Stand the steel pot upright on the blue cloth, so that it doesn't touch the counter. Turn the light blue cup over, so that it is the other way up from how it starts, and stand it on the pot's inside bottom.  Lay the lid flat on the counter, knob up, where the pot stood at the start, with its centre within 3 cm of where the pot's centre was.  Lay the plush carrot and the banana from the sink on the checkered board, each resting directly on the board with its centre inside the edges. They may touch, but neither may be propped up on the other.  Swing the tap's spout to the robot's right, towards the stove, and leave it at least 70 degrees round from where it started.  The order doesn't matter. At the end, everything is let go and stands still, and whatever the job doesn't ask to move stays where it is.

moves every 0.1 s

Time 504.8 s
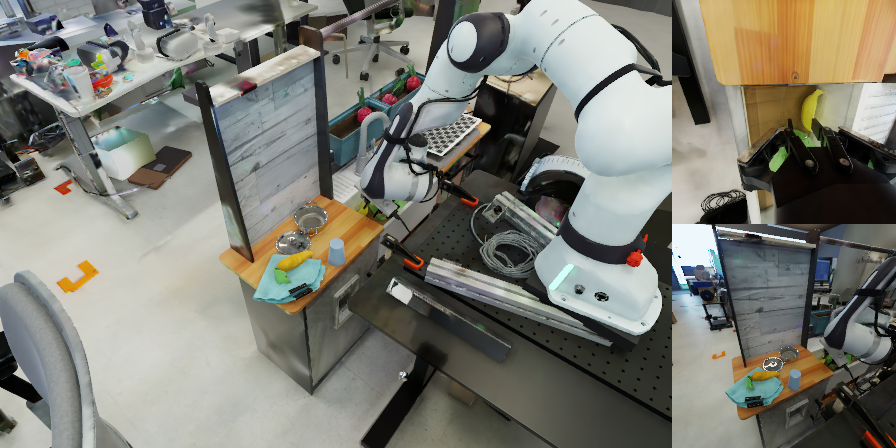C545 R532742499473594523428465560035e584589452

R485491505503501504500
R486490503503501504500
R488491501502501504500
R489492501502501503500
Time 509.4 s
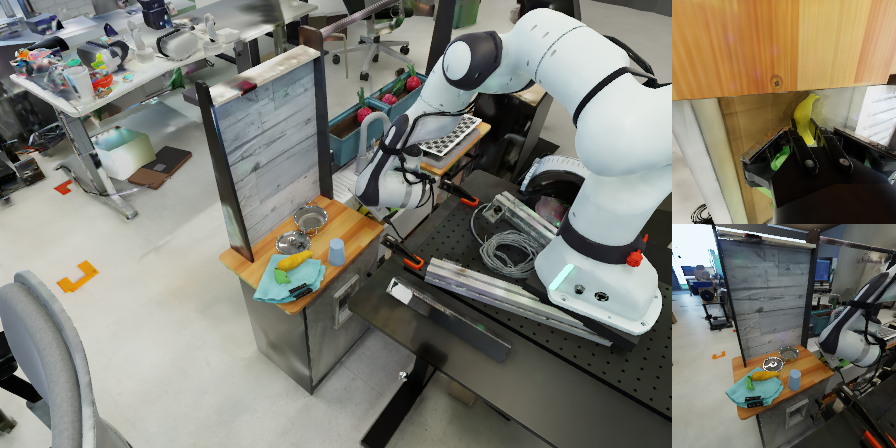C545 R526747503470592527430460559024e583598451

R527428487
R530421492498501499490
R535415505498502499490
R538412515498503499490
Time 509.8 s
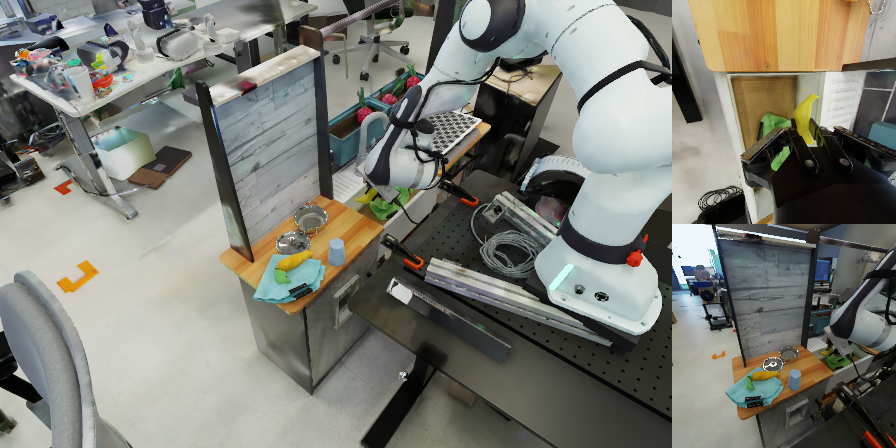C545 R533726505470591529432459560024e590578454

R544418526498505499490
R549427534496506499490
R555445542496507499490
R559461548496507499490
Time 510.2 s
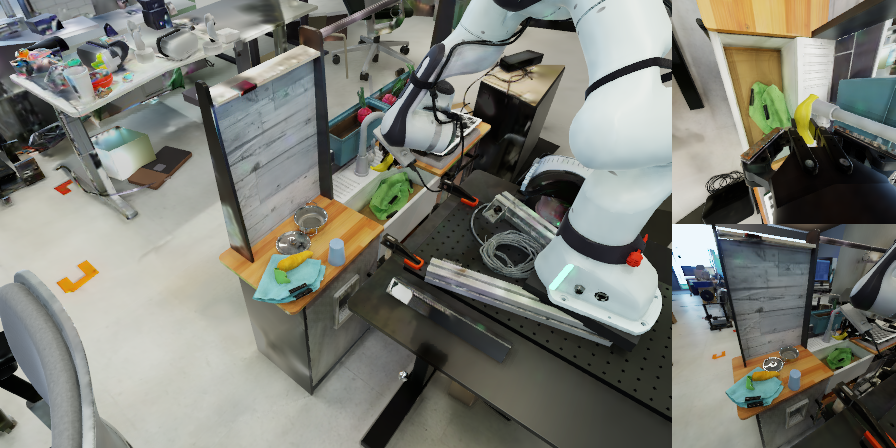C545 R546707519472591530436458564024e600562453

R561478554497506499490
R560490558497505499490
R557496563498504500490
R555499568499504500490
